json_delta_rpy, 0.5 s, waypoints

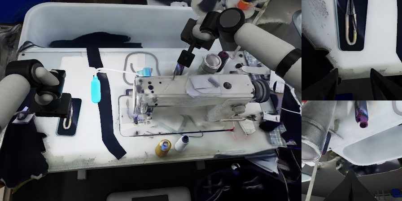R 614 -128 233, 36 -24 -90, 55 83 -1, 0. L 403 338 142, -1 0 -100, -11 -99 0, 44. Camera 122 140 827, 42 -13 -90, -9 -99 10

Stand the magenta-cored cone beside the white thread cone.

{"right": {"position": {"x": 11.7, "y": 30.6, "z": -81.6}, "rotation": {"roll": 2.2, "pitch": 2.2, "yaw": -18.8}, "grip": 0.56}, "left": {"position": {"x": 0.2, "y": 0.2, "z": 0.2}, "grip": 0.50}}
